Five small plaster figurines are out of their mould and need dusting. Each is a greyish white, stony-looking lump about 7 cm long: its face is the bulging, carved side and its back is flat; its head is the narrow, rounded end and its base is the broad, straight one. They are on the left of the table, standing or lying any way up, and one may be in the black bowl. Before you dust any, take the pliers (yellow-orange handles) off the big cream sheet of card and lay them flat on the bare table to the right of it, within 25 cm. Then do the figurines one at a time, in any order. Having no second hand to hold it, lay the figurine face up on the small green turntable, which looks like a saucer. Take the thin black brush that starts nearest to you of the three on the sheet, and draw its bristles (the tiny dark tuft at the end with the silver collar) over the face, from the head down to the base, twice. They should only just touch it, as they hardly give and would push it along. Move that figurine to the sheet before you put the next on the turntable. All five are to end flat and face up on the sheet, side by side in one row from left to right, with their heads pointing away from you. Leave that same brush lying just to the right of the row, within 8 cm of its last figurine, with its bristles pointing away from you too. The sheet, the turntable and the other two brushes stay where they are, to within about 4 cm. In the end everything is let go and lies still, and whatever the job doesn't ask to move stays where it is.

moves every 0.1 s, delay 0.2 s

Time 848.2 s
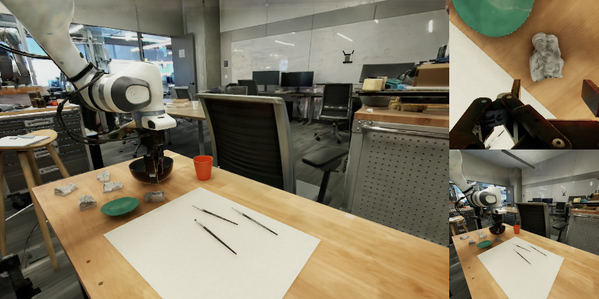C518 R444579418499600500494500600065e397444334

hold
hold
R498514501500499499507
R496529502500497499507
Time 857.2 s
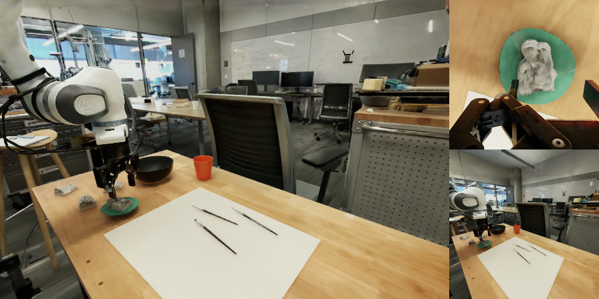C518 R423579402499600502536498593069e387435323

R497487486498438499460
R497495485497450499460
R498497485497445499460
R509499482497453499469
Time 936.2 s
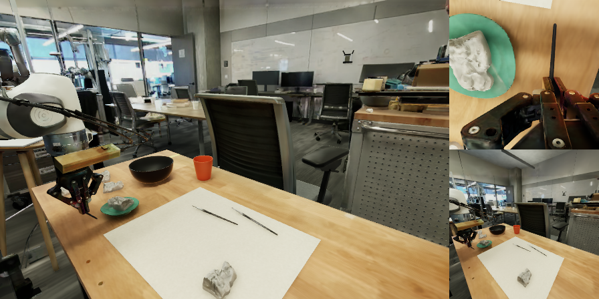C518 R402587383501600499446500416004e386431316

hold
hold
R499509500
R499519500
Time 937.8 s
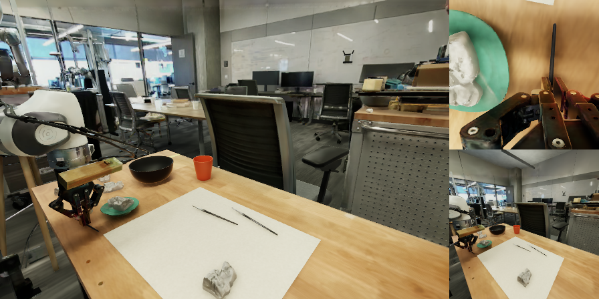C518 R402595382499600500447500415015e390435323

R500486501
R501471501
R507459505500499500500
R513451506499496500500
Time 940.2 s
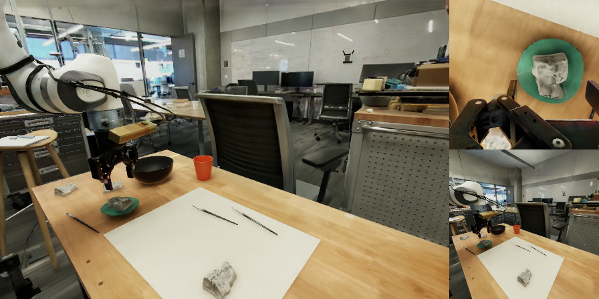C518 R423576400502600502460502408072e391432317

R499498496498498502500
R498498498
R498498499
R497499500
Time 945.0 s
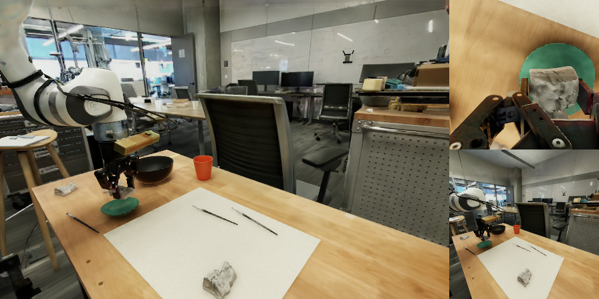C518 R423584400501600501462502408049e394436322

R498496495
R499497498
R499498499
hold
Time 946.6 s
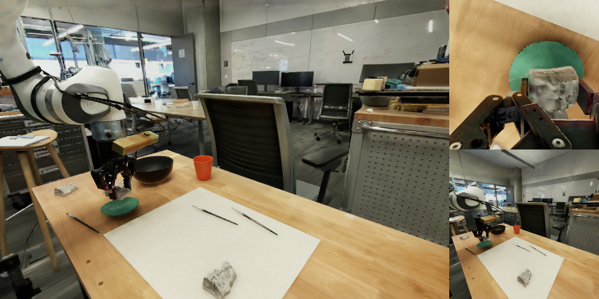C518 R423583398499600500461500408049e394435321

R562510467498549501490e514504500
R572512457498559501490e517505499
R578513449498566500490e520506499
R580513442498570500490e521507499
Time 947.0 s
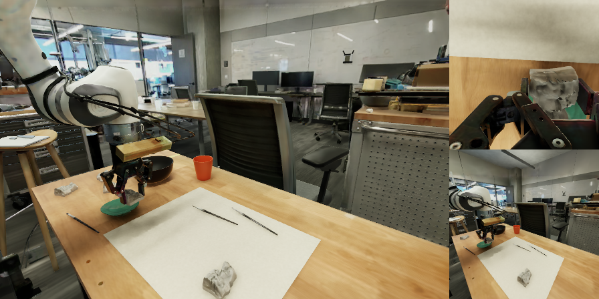C518 R439584388498600500427498432049e397435319

R579512437498572499490e521507499
R576511435499572498490e520508499
R571509436499569498490e518508499
R563507440499563497490e517507500
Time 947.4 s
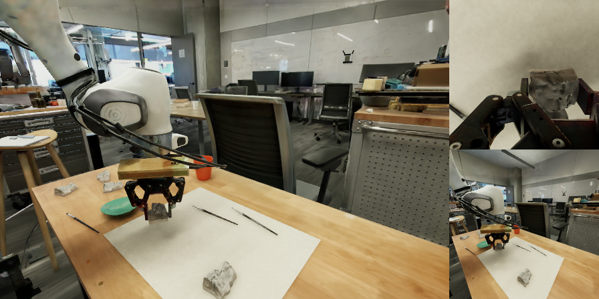C518 R462586367496600500400496498049e402436317

R555506447499555496490e515507501
R544505458499545496490e512507502
R532505473499532496490e510507504
R521505488499519496490e507506506
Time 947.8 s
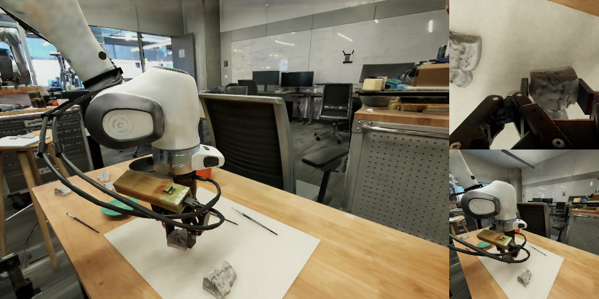C518 R477586348497600501416497553049e406436314

R514505499498510497490
R511505503498505497490
R510505504498504497490
R510505503498503497490
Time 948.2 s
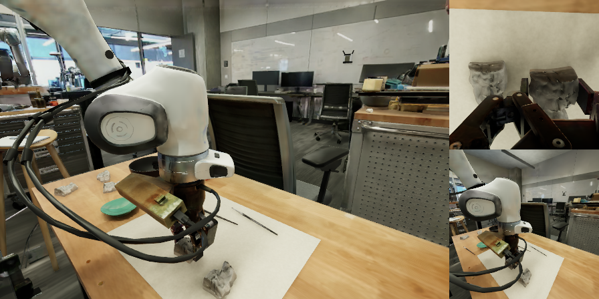C518 R480586344497600502424497565049e407437314

R510505503498502497490
R509505502499501497490
R507504500
R504503499
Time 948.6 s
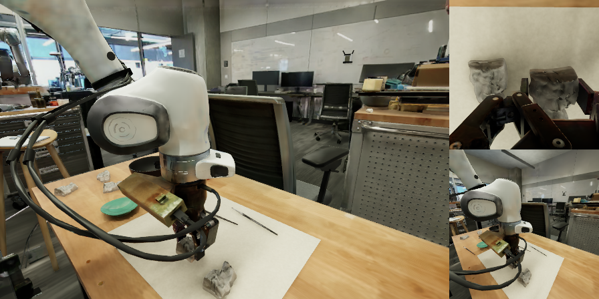C518 R481587345499600501425498566049e407437315

R502501498
hold
R500498499
R499498500
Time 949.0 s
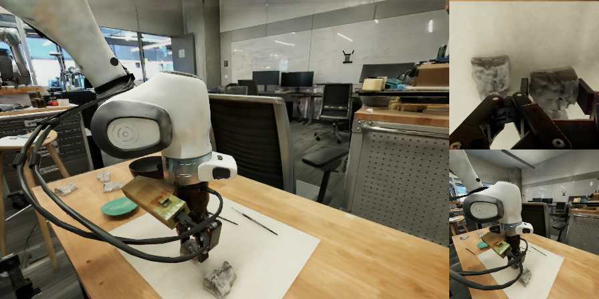C518 R483588345500600500425500566049e408438316

R499498500
R498498500
R498498500
R498498500
R498498500
R498498500
R498508500
R498518500
R498523500
R499526500
R500523499
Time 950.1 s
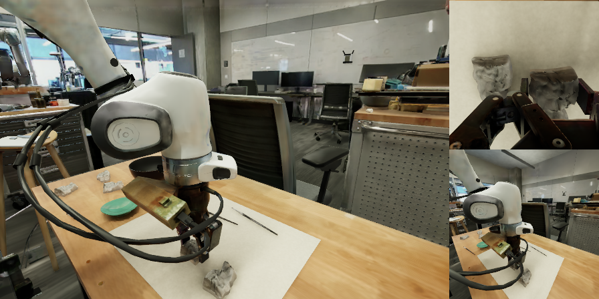C518 R482589345501600500425500566049e409439317

R501519499
R502514500
R503510501
R503508501
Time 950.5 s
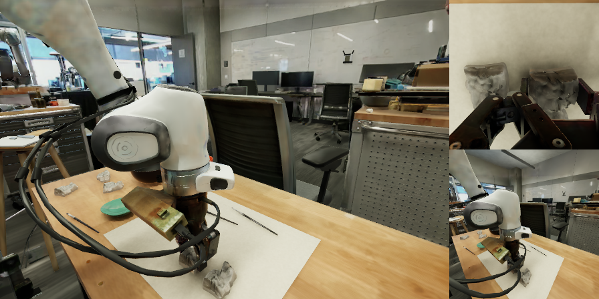C518 R481594345501600499426501567049e411441319

R503507502
R503507501
R503507501
R503506500500499501514
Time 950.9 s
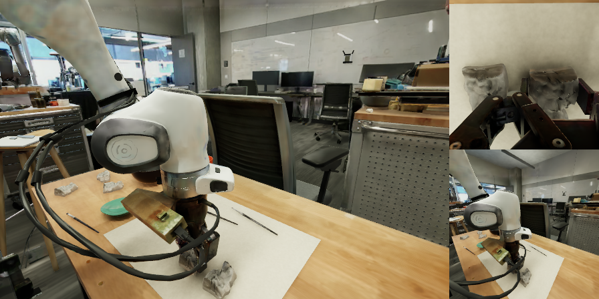C518 R482594345500600500426500567049e412442319

R502504501500500500510
R501501501500500500510
hold
R499484500
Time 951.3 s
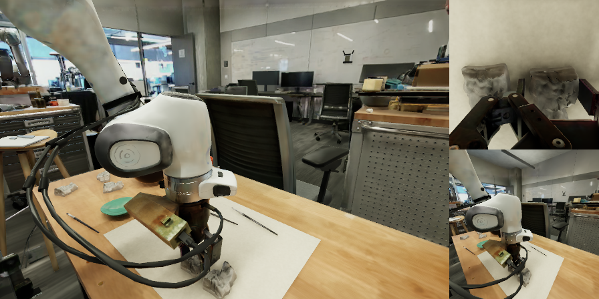C518 R483596345500600500425500566059e413443319

R499469500
R498454499
R495443498
R490453497
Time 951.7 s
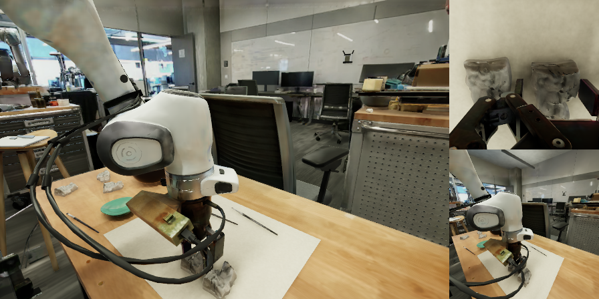C518 R484594345501600501425500566059e412442319

R487468496499502503500
R485484494498502503500
R485494492497502503500
R486497492497502502500
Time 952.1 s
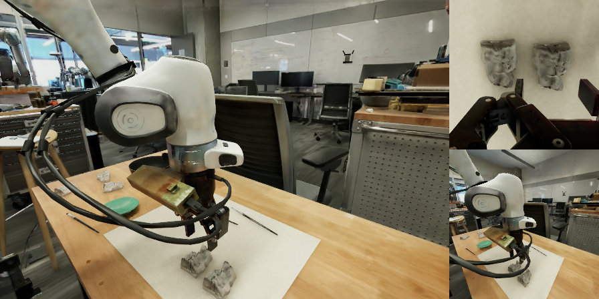C518 R486582347502600503424500565059e407437314

R487497493497502502500
R489495495498502502500
R493494498
R496494499
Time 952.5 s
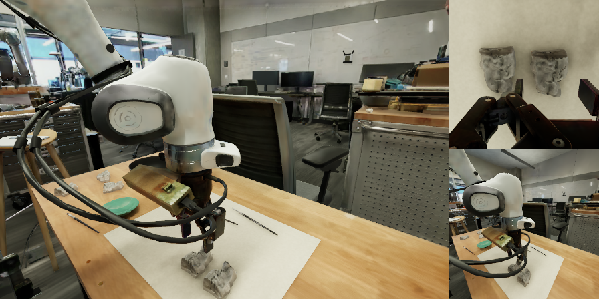C518 R483582345500600500425500566059e406436313

R499496499
hold
hold
R501502501
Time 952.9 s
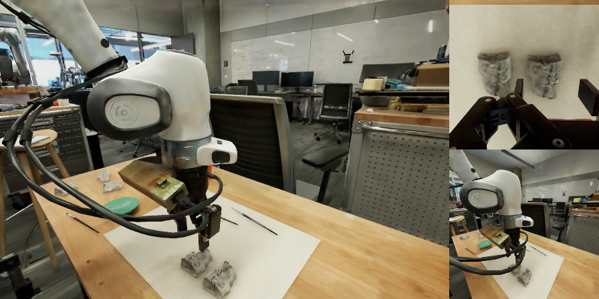C518 R482580345500600500425500567059e404435312

R501502501
R501502501
R501502501
R501502501
R501502501
R501502501
R501502501
R501502503e501501502
R499502509500501500500e501502504
R496502519500502500500e500502506
R492501531500504499500e499503510
R488501543499505499500e498505513
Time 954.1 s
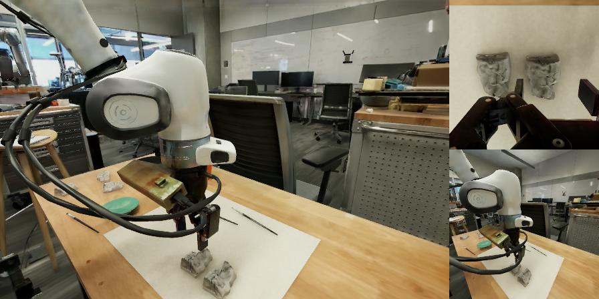C518 R481581346499600500426499567059e404435313

R484501553499506500500e497506517
R479502561499507500500e496507520
R473502566499508500500e496508522
R467503570498509500500e494509523
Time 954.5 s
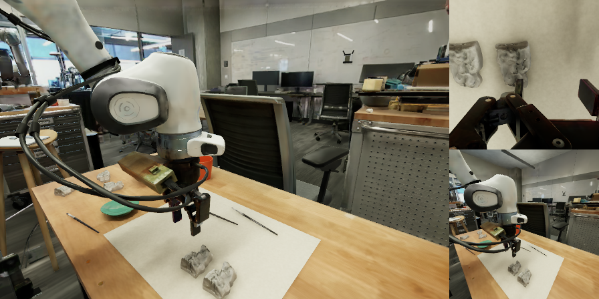C518 R475580360500600500429500570059e402435316

R460503573498510500500e493510524
R453503575498511501500e492510525
R447503576499511501500e490511525
R441502575499511501500e489511525
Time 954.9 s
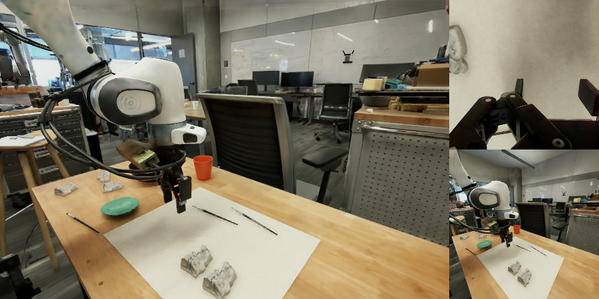C518 R462580383500600499435500576059e399437322

R437502572499512500500e488511525
R433502568498512500500e487511524
R430502563499512500500e486511523
R429501558499512501500e486511522
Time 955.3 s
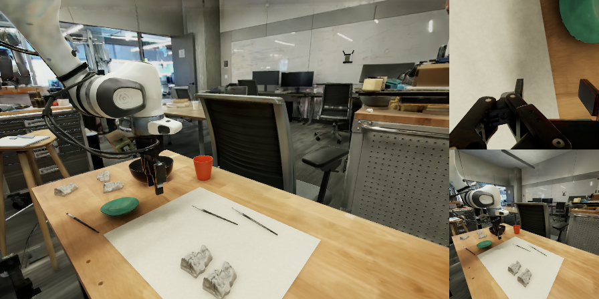C518 R442580405500600499444500583059e395439328

R429501552499512501500e486511521
R431500546499512501500e486511519
R435500540499511500500e487510517
R441501534499510500500e488510516
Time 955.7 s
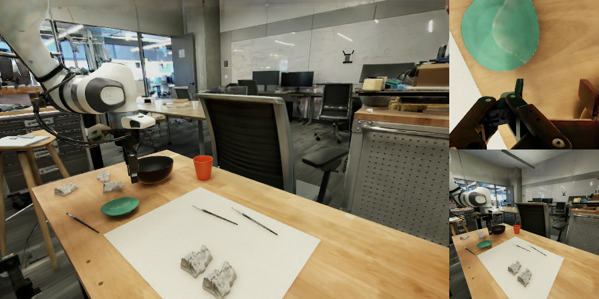C518 R418579422499600500453500588059e390441333

R448501528499509501500e490509514
R457501522499508501500e492508512
R469501517499506501500e494507510
R481502511499504500500e497506508
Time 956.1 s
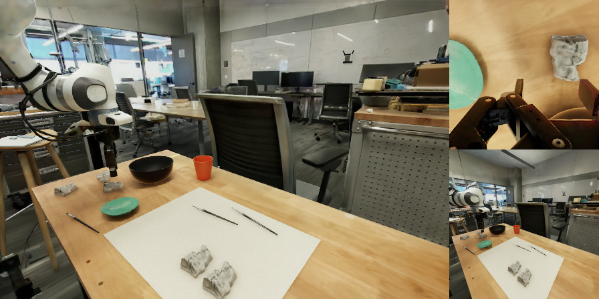C518 R399579432499600500461499592059e386443336

R492502507498503500500e500505506
R498503504
R501502503
R501502503
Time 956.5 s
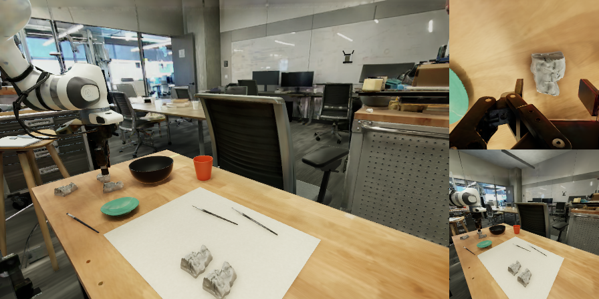C518 R394579434499600500463500593059e384444338

R501502502
R501502502
R501502502
R501502502
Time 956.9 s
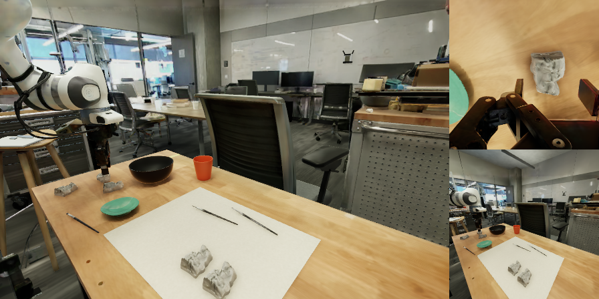C518 R394579434499600499464500593059e384444338

hold
hold
hold
hold
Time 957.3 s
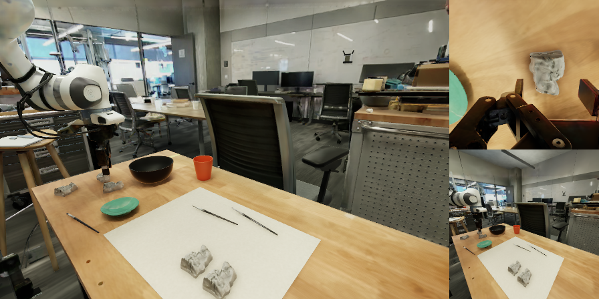C518 R395579435499600499464501593059e385445339

hold
hold
hold
R498514500501499499513
R496529500501499499513
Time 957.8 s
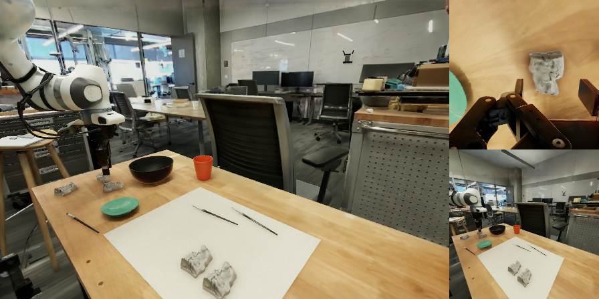C518 R395579435498600499464501593059e385445339

R495536501502499498510
R495540503
R496538504
R498530505
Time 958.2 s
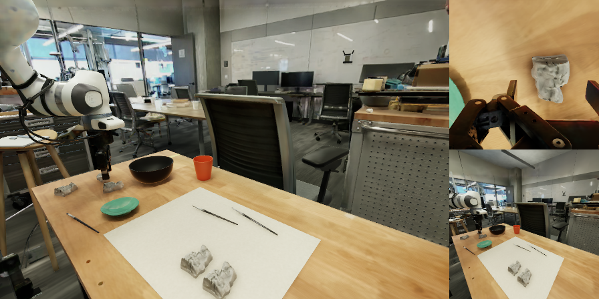C518 R394587434499600497463502593073e385448342

R500523505
R501515507
R502510507
R502507507
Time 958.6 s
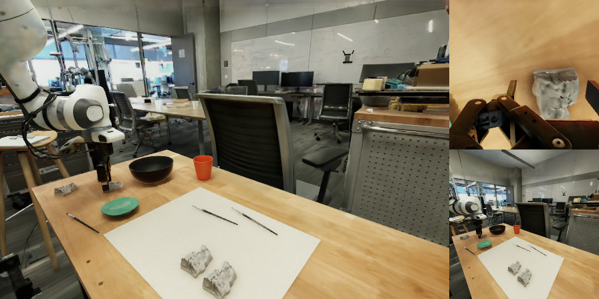C518 R393595433499600497463502593073e386452345

R502505506
R502504506
R502503506
R502503506
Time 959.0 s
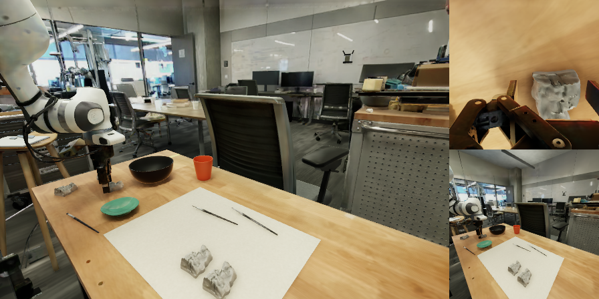C518 R393596434499600498463502593073e386453346

R502503505
R502503505502500499494
R501503504502500499494
R501502502501500499491
R500501501501500500495
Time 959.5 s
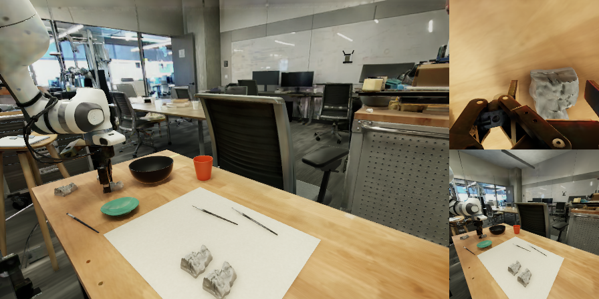C518 R393596435500600499463501593066e386453347

R500500500500500500460
R500499500500500500460
R500499499500500500460
R500499499500500500460
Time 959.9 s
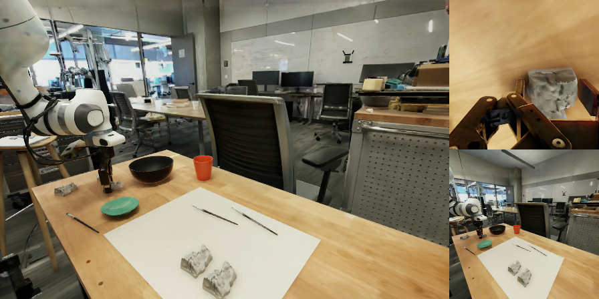C518 R393597435500600500463500593050e385453347

R500499499500500501460
R500499499500500501460
hold
hold
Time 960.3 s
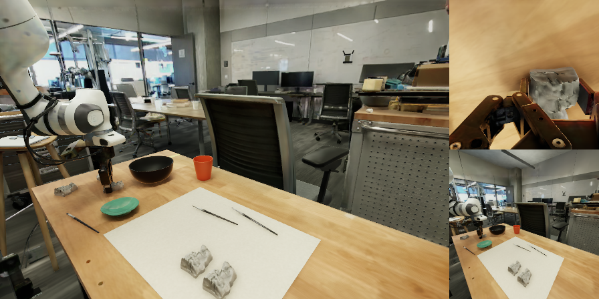C518 R393597435500600500463500593050e385453347

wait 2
R500485499
R499472499
R499458499
R498449496
R497459492
R497472490497499501490
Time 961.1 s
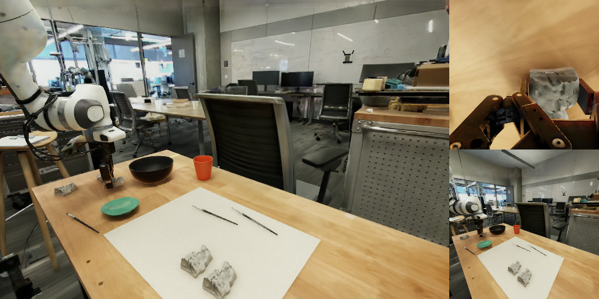C518 R394590438501600502464498593050e385451345

R497487488497498501490
R497496487497498501490
R497499488497498501490
R497498490497498501490
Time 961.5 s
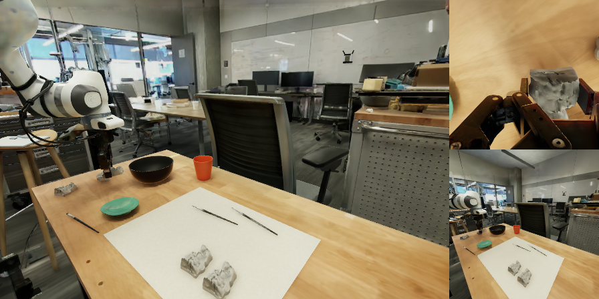C518 R394583438501600502465498593050e384447341

R498496492
R498495495
R499495497
R500497498
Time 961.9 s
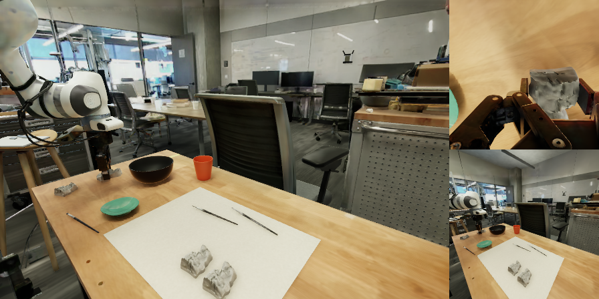C518 R393584435500600500463500593050e384447341

hold
hold
hold
hold
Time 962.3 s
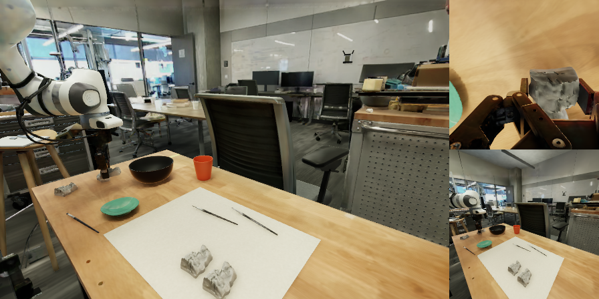C518 R393583435500600499463500593050e384446340

R500501502
R500501502
R500501502
R500501502
R500501502
R500501502
R500501502e500501501
R501501501500499500490e500501501
R502501500500496500490e500500500
R503501499500494500490e500500500
R505501497500491500490e501499499
R508501495500488500490e501498498
R510501493500486499490e502497497
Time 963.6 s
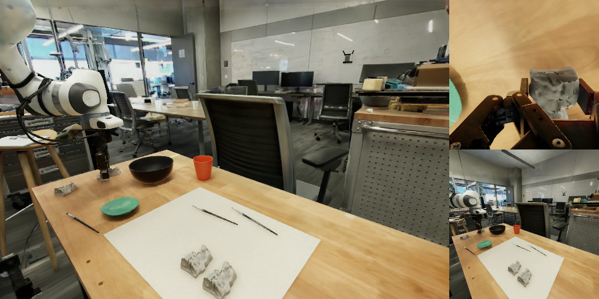C518 R393583434499600499458500591050e385446340

R511501491500484499490e502496496
R512501489501482499490e502495494
R512500488501479499490e501494493
R513498487501477499490e501493491
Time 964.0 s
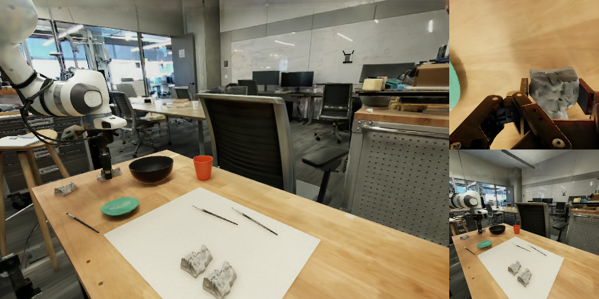C518 R396583433499600499445501583050e385446340

R514497486502476499490e501492490
R515496486502474500490e501491489
R515496484502473500490e501490488
R516496484502472500490e501490488
